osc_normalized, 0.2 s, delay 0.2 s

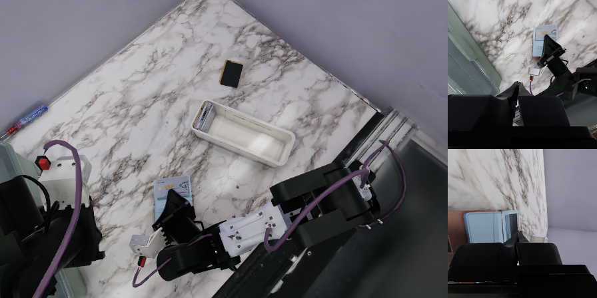R 322 21 36, 93 1 -37, 36 -30 89, 0. L 320 152 243, 32 -26 -91, -64 -77 -1, 0. Camera 149 3 752, 21 -22 -95, -72 -69 0

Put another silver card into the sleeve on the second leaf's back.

[-0.031, 0.032, 0.006, 0.009, 0.003, -0.004, 0.20, 0.000, 0.000, 0.000, 0.000, 0.000, 0.000, 0.99]
